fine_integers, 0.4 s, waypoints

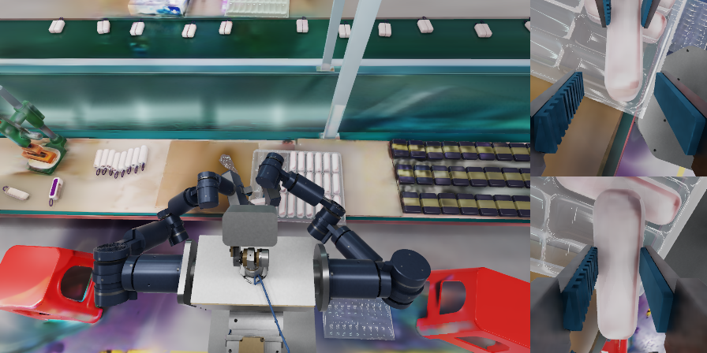R 367 -13 99, -5 12 -99, -95 -31 1, 26. L 351 50 126, 14 -41 -90, -95 -33 1, 47. Camera -129 -46 1243, 47 3 -88, 3 -100 -2
36701,-1252,9914,-24828,18073,1615,2598,35132,5045,12601,23044,-16403,5218,4667

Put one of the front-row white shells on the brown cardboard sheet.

36882,-1101,10173,-24835,17970,1520,632,35079,3315,9390,23090,-16452,5126,4618
